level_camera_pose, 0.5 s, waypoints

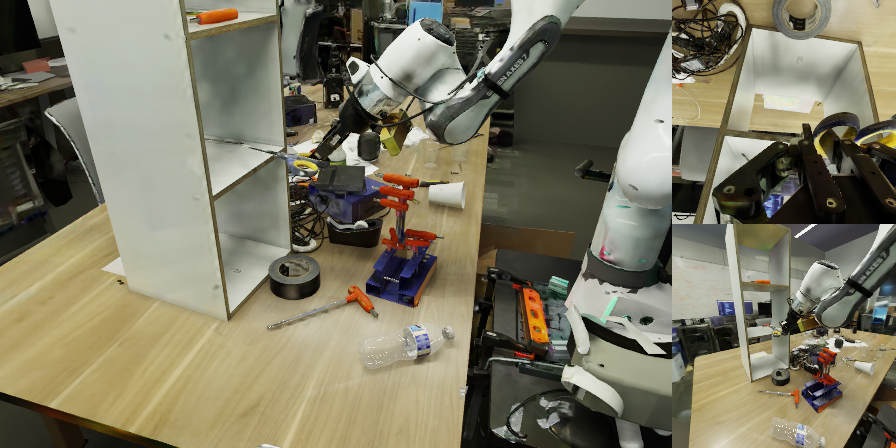R -42 366 923, -62 75 25, -29 8 -95, 11. Camera 726, 0 50 87, 100 0 0
R490592481438575525471508405011

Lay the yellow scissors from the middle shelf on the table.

R493614450441581504513514402000
